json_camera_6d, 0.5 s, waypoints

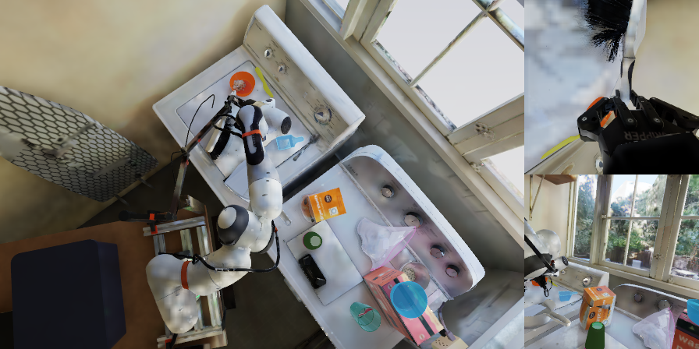R -134 -333 1342, -66 -44 61, -57 -24 -79, 26. Camera 1345, 1 -20 -98
{"arm": {"position": [-0.134, -0.333, 1.342], "rotation": [-0.494, 0.865, 0.088, -0.569, -0.244, -0.785], "gripper": 0.026}}

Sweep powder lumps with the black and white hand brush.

{"arm": {"position": [-0.068, -0.272, 1.340], "rotation": [-0.532, 0.841, 0.099, -0.611, -0.301, -0.732], "gripper": 0.000}}
